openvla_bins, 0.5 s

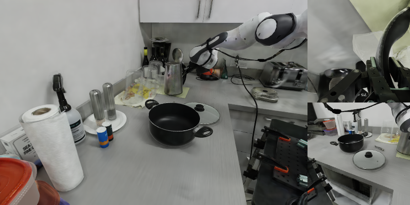R 241 -227 1198, -42 43 80, -78 28 -56, 25. Camera 492, 1 -88 -48

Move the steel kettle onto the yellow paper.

128 135 132 128 127 128 1
